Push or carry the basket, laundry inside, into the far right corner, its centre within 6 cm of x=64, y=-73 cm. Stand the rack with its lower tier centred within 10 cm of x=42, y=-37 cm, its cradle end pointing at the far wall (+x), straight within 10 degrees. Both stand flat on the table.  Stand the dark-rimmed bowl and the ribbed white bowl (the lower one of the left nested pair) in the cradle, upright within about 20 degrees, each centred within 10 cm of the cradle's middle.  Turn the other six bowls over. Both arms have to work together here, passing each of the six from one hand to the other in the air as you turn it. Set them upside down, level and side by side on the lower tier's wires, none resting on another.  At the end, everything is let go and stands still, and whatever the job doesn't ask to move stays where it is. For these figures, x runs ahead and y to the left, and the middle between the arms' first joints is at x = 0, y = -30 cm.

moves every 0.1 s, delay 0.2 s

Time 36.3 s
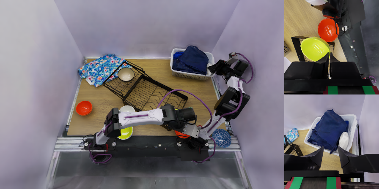C561 R626693416470531590591537517056 L547696310549587501463522410004

R417486452483484532510 L490439534482487450496
R418489450481484533506 L491441534482488448496
R418486449482484533510 L490443535483488447496
R419482449483484532506 L490441535484489446496
R420481449483485532506 L489443535486489445496
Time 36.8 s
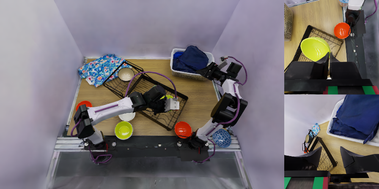C561 R598690401445531578569570520070 L533686328581559503496511401004

R422479450484485532500 L487445534488490445496
R425477453486485531500 L485448532490490446496
R428476455487485531500 L483449531492491448496
R432475460489486528500 L482451530494491449496
R435474463491487527500 L480460530494491452496
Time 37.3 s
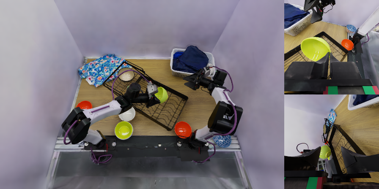C561 R568690382423522561533594508076 L525686344597517517520484403004

R440473471494490522500 L484465520497494463496
R445473477497493518500 L488463509501497473496
R464473489501497511500 L492455500506499480496
R483475498504501506500 L494457498508499485496
R496480503505504503500 L494468499506499490497
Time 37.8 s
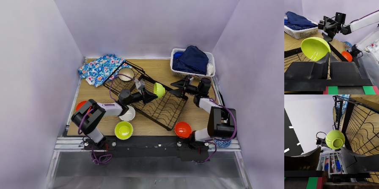C561 R542689368411507544504600493076 L521685353595485527521464409004

R500485503505504502500 L494476500504499493497
R500488502504503501500 L495480501503499494497
R500491501504503500500 L495482501503498495497
R499493501503502500500 L495485501503498496497
R499496501 L496488501503499498497
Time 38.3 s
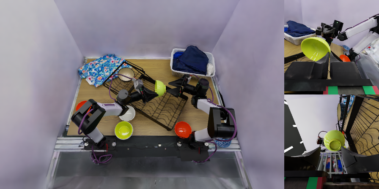C561 R540684368410502544500600494076 L521679353594477526517466408004

L498493501
R500502501
R499502500 L501503500
R499502500 L502503500
R499502499 L502503500
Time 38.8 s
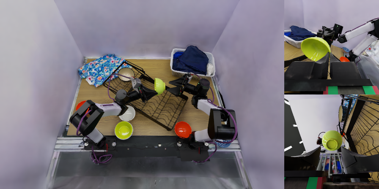C561 R540683368411501547500600497076 L519675353592473527518468407004

R499502499 L502503500
R499502499 L502503500
L502503500
L501503500
L501502500
L501502500
L501502500
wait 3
R496503499500503499500
R492505498500506498500
R488505498500507497500
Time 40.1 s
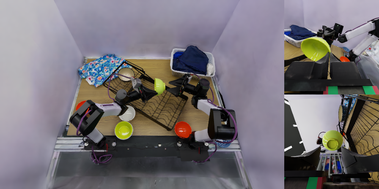C561 R540683368411501546500600497076 L520676353592473527518468407004

R488501499502507497500
R491497502503506498500
R493499504503505498500
R495499504502503499500
R496498504502502499500
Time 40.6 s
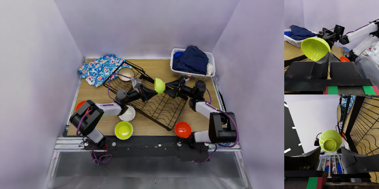C561 R535685367413503550501600495076 L520676353592473527518468407004

R498497503
R500497503
R501497503
R501497503
R501497502
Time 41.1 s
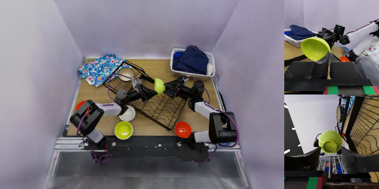C561 R533685367414504551502600495076 L520676353593474527518468407004

R501497502
R501497502
R501497502
R500497501
R500496501
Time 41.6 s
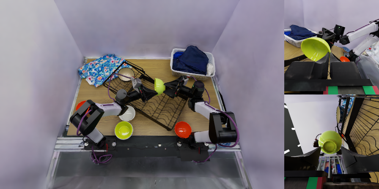C561 R533685367414504551502600496076 L520676353593474527518468407004

R500496501
R500497501
R500496501
R500496501501500500460
R500496501501500500460
R500497501501501500460
R500499498500500500460 L500498499
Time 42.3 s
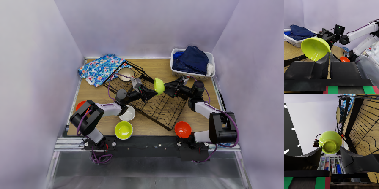C561 R533685368415504552502600496058 L520676354593474527518467407004

R500499498500500500460 L500498498
R499499498500499500460 L500498499
hold
hold
L500499499500499499527
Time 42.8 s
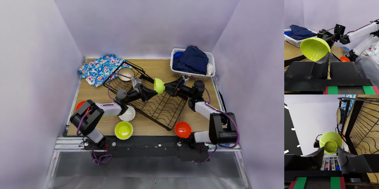C561 R534685368415504553503600497050 L520676354593474527518468407004

L500499499500499499527
L500500500500500500523
L499502501
L500503501
L501503499
L501503499
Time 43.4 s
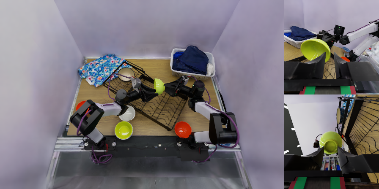C561 R534685368415504553503600496050 L520675353592472527518469407030

R506496500 L489505498
R512493500 L478507497
R507497505503498493490 L467511493497498505500
R501500509506496485490 L457511490495497508500
R492507513508493476490 L461512484493495516500
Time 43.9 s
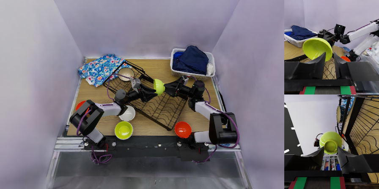C561 R534684367414504551503600496050 L517677354592474528519468407030

R488517514508491470490 L468519482489493523500
R483529513506489465490 L477536481484491533500
R483541515504489461490 L481555484478487540500
R484548515503490458490 L482565487474484546500
R487549513504490456490 L480568487473482549500
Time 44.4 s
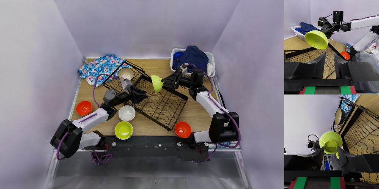C561 R530679374412519544528595515050 L504673348593488536531470410030

R489547512506489455490 L473568486474481550500
R492545512507489454490 L467566484476480551500
R494543513507489453490 L464563483478480551500
R496542514507489453490 L463560482479480551500
R497540514507489453490 L460557482479479550500
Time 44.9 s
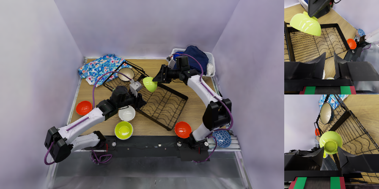C561 R520687382424553537564570532050 L502685342579541547559472425030

R500539514508489453490 L458551481480479549500
R502539514507490455490 L458545482482479545500
R504539514507491458490 L459541482484480543500
R506541514505494464490 L461541484487483536500
R508544513503496470490 L464540486490486531500
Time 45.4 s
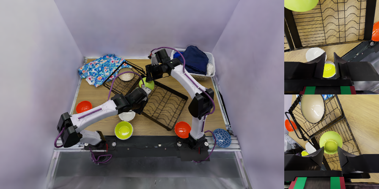C561 R512694389450579536581528551050 L496700337536583543581495441030

R512535509501498478490 L470528490494490521500
R514523506500500486490 L478515494498493513500
R514512503500501491490 L484507496500495508500
R511506503500501494490 L487505496500497507500
R510505502500501495490 L487505496500497506500
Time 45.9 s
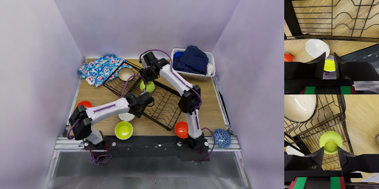C561 R511704393469588536582505558050 L490710334509593536586512450030

R509505502500501496490 L487505496499498506500
R508506502499501496490 L489505497499498505500
R506506501499501497490 L491505497499499505500
R504505500 L493504497499499503500
R501505500 L496503498
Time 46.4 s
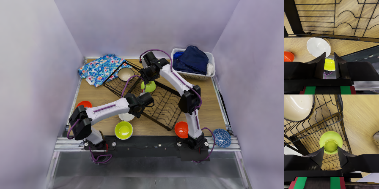C561 R512704393472589537582502558050 L488710333505593537587515452030

R500504500 L499503499
R500503500
hold
hold
hold
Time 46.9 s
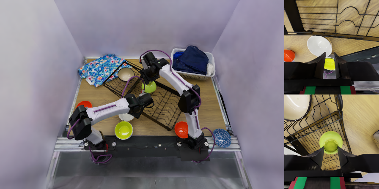C561 R513705393474589536582501557050 L487711333502593536587516453030

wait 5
R497512503501500501490 L502509499
R494523506 L503518498
R492532509502500502490 L502525498
R489532511503500503490 L503525499
R488527512504500504490 L504519502
R488522512504500503490 L505514503502500497500
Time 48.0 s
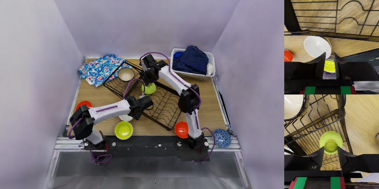C561 R513711393474590536582501557050 L486717332501594535586518452030

R490515510504500503490 L505509503502500497500
R492512508503500502490 L504507503
R495512504 L503504502
R497511502 L503503502
R498511501 L502502502
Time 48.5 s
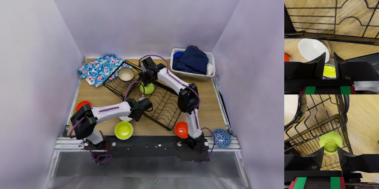C561 R510716397472587539582501557050 L486722332502593536586517452030

R499511500 L501501501
R499511499
R499511499
R500510499498501500518 L500500501500500500470
R501509498498501499518 L500500501500500500470
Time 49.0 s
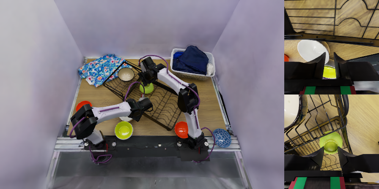C561 R509716398471587541582501557050 L487723332502593536586516452030

R501508497498501499518 L500499501500500500482
R500503498
R500501498
R500501498
R500501498
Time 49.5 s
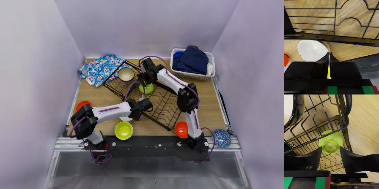C561 R510718398471587540582501557067 L487723332502593537586517452005

R500495498 L500487498
R500488498 L499475496
R500478501497501505500 L499459496500499497496
R500468504495502509500 L499444496499499495496
R501462507492504518500 L502431500498497488496
R502459508490506526500 L503423504497495483496
R509463502487508533508 L506422511494493477496
R510461495486508539508 L508423515492492473496
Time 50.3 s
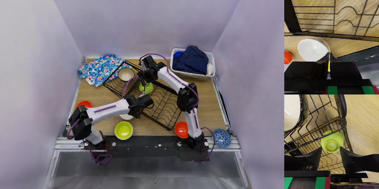C561 R509715398466587536583510555067 L489710333507593536587512453005

R511456485486508543509 L514429518489492467496
R508443483489508547500 L519433519488492462496
R506432484493508549507 L525439520488493457496
R508429484495508550505 L530443521488492454496
R511432480495508550505 L536446523489493451496
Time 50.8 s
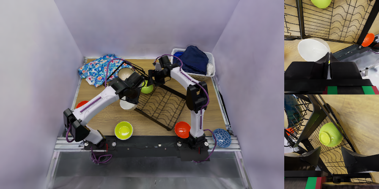C561 R519717393440577523579552531078 L491686344532589531592478468005

R515435477495507550500 L541444526491492448496
R519436473495506549500 L544447529493492447496
R523434470497506547500 L543453530493492446496
R524434467499504543500 L540461528494493447496
R524434465501503540500 L538463529496493447496
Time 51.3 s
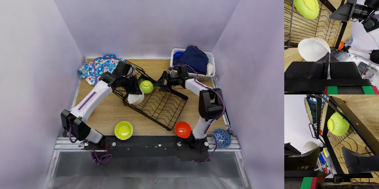C561 R527709381414543527545589502083 L498678355565571528575434492005

R513438469505501533500 L535469529500493449496
R503444472507500526500 L532473528502493450496
R498452481510498517500 L525468521506497461496
R499457491512497510500 L518465515508500470496
R499462497513497506500 L511459507509502478496
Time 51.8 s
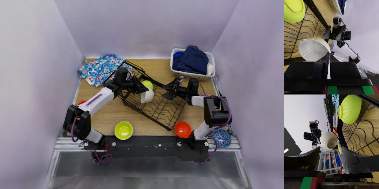C561 R533701369407511535507599486083 L507685365584542534539409515005

R499470497511497503500 L507455502511504484496
R499475497510498502500 L505459498511505487496
R499479497509498501500 L503466496509505490496
R499482498509498500500 L502469496508505491496
R499488499506498500500 L501473496508504493496
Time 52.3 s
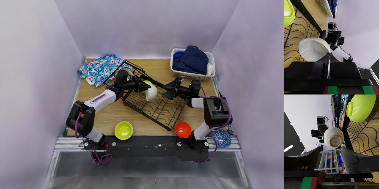C561 R532695368406503535500600491083 L510683369588528537524404516005

R499494502503499500500 L501477497507503495496
R499497503 L500482498506502496496
R500498503 L500486499505501498496
R500500503 L500489500504500498496
R500501502 L500493501
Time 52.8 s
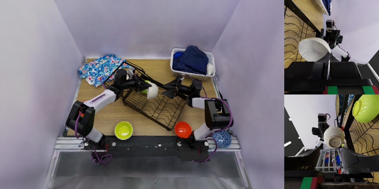C561 R532691367406501533500600497083 L511678368592521534518402511005

R500502502 L500496502
R500503501
R500503501
R500503501
R500503501
R500503501
R500503501 L500502501
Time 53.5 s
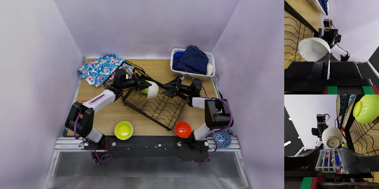C561 R532690367406500533500600498083 L511676367592518535517402507005

R500503501 L500503501
R500502500 L500503501
L500503501
L500503501
L500503501
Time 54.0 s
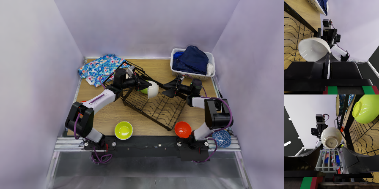C561 R532691367406501533500600497083 L511675368592518535516402507005

L500503500
L500503500
L500503500
L500502499
R495501500 L500502499
R490503500500502501500 L500502499
R485503500
